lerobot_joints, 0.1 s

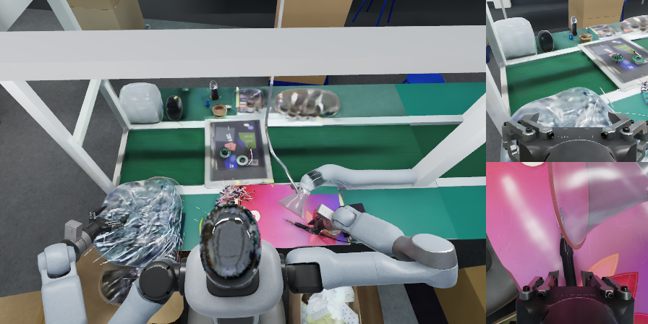R joints -54 -14 -21 119 49 -17 -21, 269 -353 18, 19 29 -94, 84 -54 0, 33. L joints 131 -52 -109 -122 -51 33 51, 293 459 254, 75 -29 -59, -36 -93 0, 103. Camera -135 -13 1352, 50 -3 -86, -4 -100 1
{"right_j1.pos": -53.5, "right_j2.pos": -14.0, "right_j3.pos": -21.4, "right_j4.pos": 119.3, "right_j5.pos": 48.9, "right_j6.pos": -17.0, "right_j7.pos": -20.7, "right_grip.pos": 32, "left_j1.pos": 131.0, "left_j2.pos": -52.2, "left_j3.pos": -109.4, "left_j4.pos": -121.9, "left_j5.pos": -51.1, "left_j6.pos": 33.5, "left_j7.pos": 50.9, "left_grip.pos": 100}

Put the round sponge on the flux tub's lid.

{"right_j1.pos": -50.6, "right_j2.pos": -22.3, "right_j3.pos": -19.1, "right_j4.pos": 122.4, "right_j5.pos": 49.2, "right_j6.pos": -14.7, "right_j7.pos": -27.8, "right_grip.pos": 71, "left_j1.pos": 131.0, "left_j2.pos": -52.2, "left_j3.pos": -109.4, "left_j4.pos": -121.9, "left_j5.pos": -51.1, "left_j6.pos": 33.5, "left_j7.pos": 50.9, "left_grip.pos": 100}
